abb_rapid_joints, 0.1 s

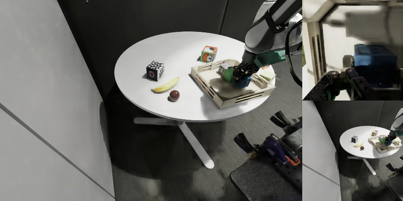R joints -3 24 -7 -135 5 158 -3, 493 -106 49, -1 -3 -100, 18 98 -3, 52. Camera 146 532 534, 65 -26 -71, -43 -90 -7
MoveAbsJ [-3.4,24.3,-7.0,-134.8,5.0,158.0,-2.7], vmax, fine, tool0;
g_MoveTo 51.9;

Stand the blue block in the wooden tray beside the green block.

MoveAbsJ [-5.4,24.2,-5.2,-134.6,6.9,157.7,-5.2], vmax, fine, tool0;
g_MoveTo 12.1;
